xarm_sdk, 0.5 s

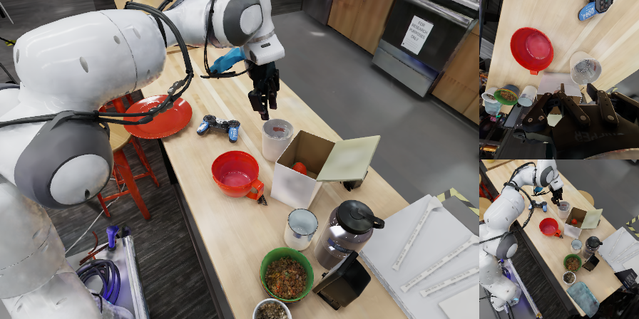R 592 220 213, 13 -21 -97, 81 59 -2, 53. Camera 250 -289 697, 29 60 -75, 90 -44 0
arm.set_servo_cartesian([592.3, 220.0, 212.9, -179.0, 14.4, 126.4])
arm.set_gripper_position(510)

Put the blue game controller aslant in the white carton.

arm.set_servo_cartesian([534.8, 362.1, 195.7, -180.1, 35.7, 131.1])
arm.set_gripper_position(648)
